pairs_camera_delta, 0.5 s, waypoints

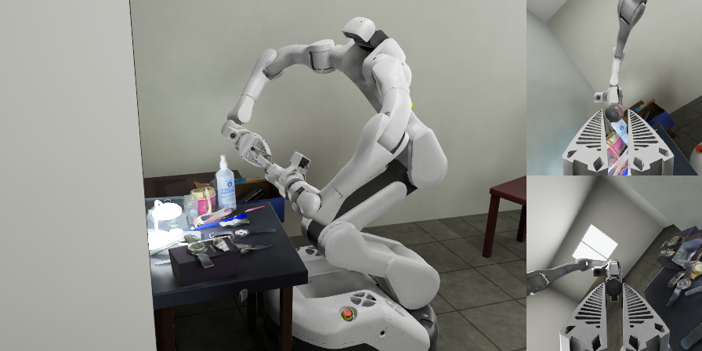R 2 -58 1929, 36 35 -87, -55 83 11, 36. L 12 -45 1907, -36 -35 86, 76 43 49, 52. Camera 877, 0 -94 -34

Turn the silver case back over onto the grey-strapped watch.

R: position x=+0 y=+0 z=+0 rotation rx=+0.0 ry=+0.0 rz=-0.1 grip=-3 | L: position x=+0 y=-3 z=+1 rotation rx=+0.1 ry=-0.1 rz=+0.1 grip=+1
